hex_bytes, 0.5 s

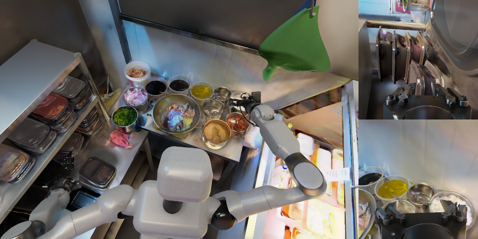R 374 975 786, -15 58 80, 98 1 18, 88. L -612 1179 497, -15 29 94, 4 96 -29, 31. Camera 1276, 2 84 54, 100 -3 0

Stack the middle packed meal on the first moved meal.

8008008008008008000007EA7F18CA800800800A2B
